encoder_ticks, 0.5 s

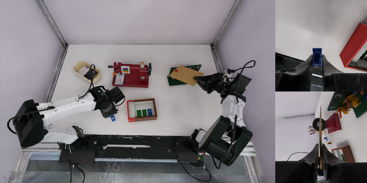R joints -34 67 39 -12 -61 50, 294 -314 211, 80 51 -31, -21 -24 -95, 3. L joints -52 76 48 -56 -17 -77, 146 141 83, 29 10 -95, 42 -90 3, 14. Camera -147 -22 874, 48 2 -88, 2 -100 -1
1660,2813,2491,1914,1349,2615,3,1452,2916,2597,1409,1859,1175,14

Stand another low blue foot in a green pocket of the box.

1660,2813,2491,1914,1349,2615,0,1375,3083,2797,1369,1859,1207,0
